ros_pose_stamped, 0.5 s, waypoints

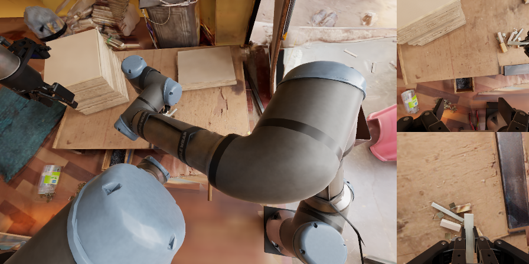R 419 266 85, 0 0 -100, -100 7 0, 14. L 297 502 331, -1 0 -100, 2 -100 0, 88. Camera 81 -4 767, 36 11 -93, 13 -99 -7
right_pose: {position: {x: 0.4191, y: 0.2661, z: 0.0854}, orientation: {x: 0.680, y: -0.733, z: 0.000, w: 0.002}}
right_gripper: {position: 0.0142}
left_pose: {position: {x: 0.2972, y: 0.5021, z: 0.3314}, orientation: {x: 1.000, y: 0.009, z: -0.003, w: 0.000}}
left_gripper: {position: 0.0876}

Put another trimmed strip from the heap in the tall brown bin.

right_pose: {position: {x: 0.4241, y: 0.1111, z: 0.1040}, orientation: {x: 0.688, y: -0.725, z: -0.019, w: 0.018}}
right_gripper: {position: 0.0000}
left_pose: {position: {x: 0.2974, y: 0.5022, z: 0.3314}, orientation: {x: 1.000, y: 0.009, z: -0.004, w: 0.001}}
